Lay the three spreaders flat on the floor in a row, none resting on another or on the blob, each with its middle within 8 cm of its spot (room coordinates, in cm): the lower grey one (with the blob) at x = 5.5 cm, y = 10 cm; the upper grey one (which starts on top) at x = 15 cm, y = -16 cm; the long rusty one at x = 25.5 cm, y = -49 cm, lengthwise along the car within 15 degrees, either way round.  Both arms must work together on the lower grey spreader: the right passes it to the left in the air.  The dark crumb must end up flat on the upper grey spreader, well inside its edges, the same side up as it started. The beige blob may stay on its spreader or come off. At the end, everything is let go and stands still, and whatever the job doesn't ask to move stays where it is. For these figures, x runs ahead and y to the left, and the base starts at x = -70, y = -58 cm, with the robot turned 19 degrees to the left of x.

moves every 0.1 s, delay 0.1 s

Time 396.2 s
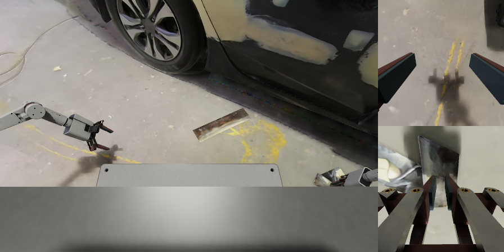C561 R680732293500600500433500426014e683597224 L412693337550587500500501400078e326599266 E500561

R499503503
R499503502
R499503502
R499504502500501501490
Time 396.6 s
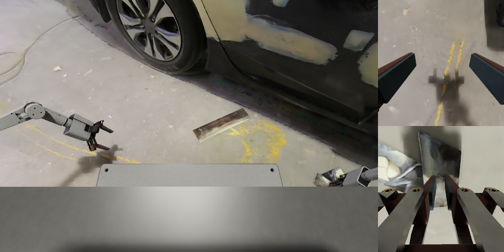C561 R680733294500600500433500426014e683598225 L412693337550587500500501400078e326599266 E500561

R499503502
R499503501
R499503501
R500504500
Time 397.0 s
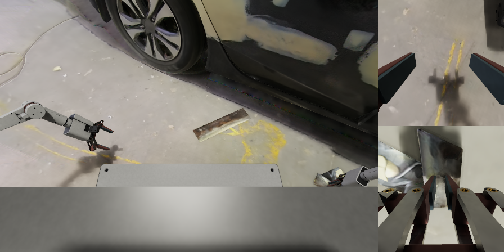C561 R679734295499600500432499427014e682599226 L412693337550587500500501400078e326599266 E500561

R500504500
R500504500
R499504501
R500504500
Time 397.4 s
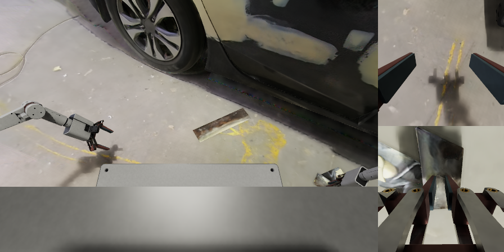C561 R679736295499600500432499427014e681600226 L412693337550587500500501400078e326599266 E500561

R500504500
R500504500
R500500500
R500500500
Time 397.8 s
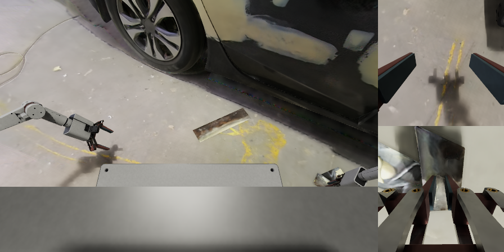C561 R679736295499600500432499427014e681601226 L412693337550587500500501400078e326599266 E500561

hold
R500500500
R500499499
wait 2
R500500500500500500540
R500500501500500500540
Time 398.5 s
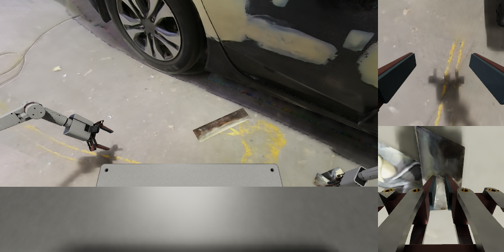C561 R679736295499600500432499427019e681601226 L412693337550587500500501400078e326599266 E500561

R500501500500500500540
R500501500500500500537
R500500500500500500522
R500500500500500500512
